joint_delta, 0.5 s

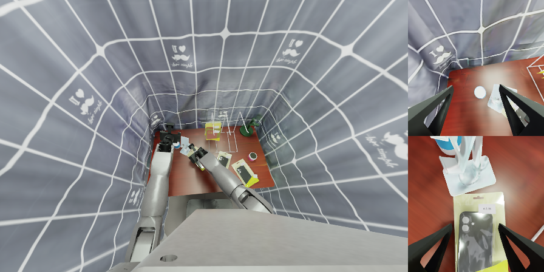R joints -12 3 39 57 1 -42 7, 509 130 36, 32 29 -90, 67 -74 0, 90. L joints -6 9 0 -98 -1 39 0, 596 292 259, 80 8 -60, -2 -99 -17, 90. Torso joints -65. Base. Camera 161 59 973, 50 0 -87, -1 -100 0

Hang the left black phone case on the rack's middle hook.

R478515504451480484477499 L500500500500500500500499 B500500500
